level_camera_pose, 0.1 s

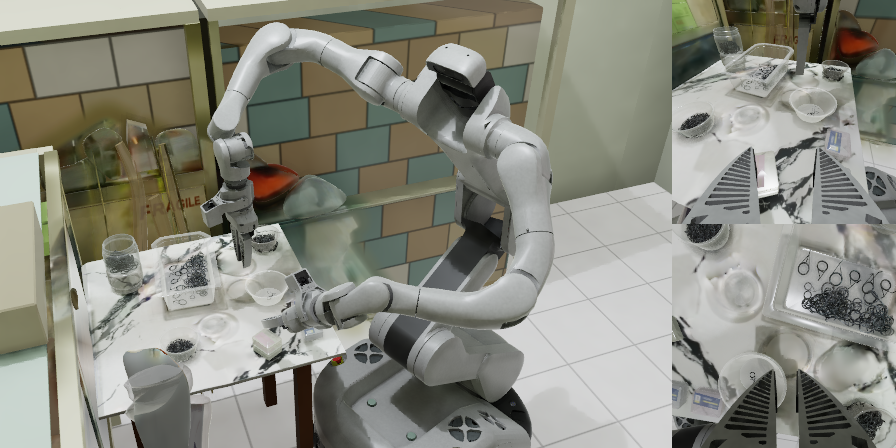R -249 1168 1538, 1 100 1, -52 0 85, 27. L -136 1177 1320, -46 64 62, 80 0 60, 79. Base. Camera 1276, 0 56 83, 100 0 0
R438792634501600501448500585027 L466794580454564562580500560079 B500500500

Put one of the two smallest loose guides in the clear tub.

R430786637500600500451500587027 L466794580454564562580500560080
